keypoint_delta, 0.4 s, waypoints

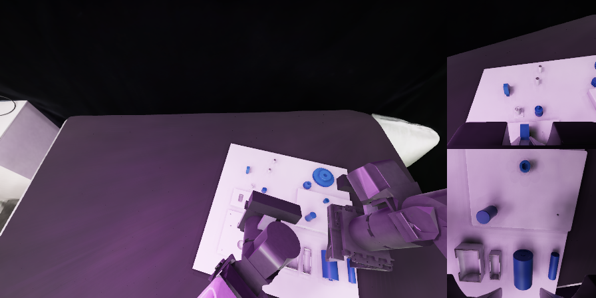R 250 466 16, -1 100 3, 98 2 -21, 48. L 81 504 147, 19 41 89, 95 15 -27, 9. Camera 547, 0 84 54, 100 0 0

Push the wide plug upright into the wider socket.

R499505496507501493498499495 L500499502493497504511499499
